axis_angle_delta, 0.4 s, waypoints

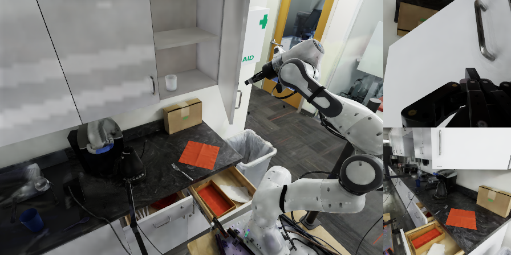R 414 -152 875, 69 29 -66, -37 93 1, 0. Camera -352 551 1360, 71 -36 -61, -46 -89 0

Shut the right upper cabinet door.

position: 4.8 4.7 0.1; rotation: -0.07 -0.81 0.58 2.1
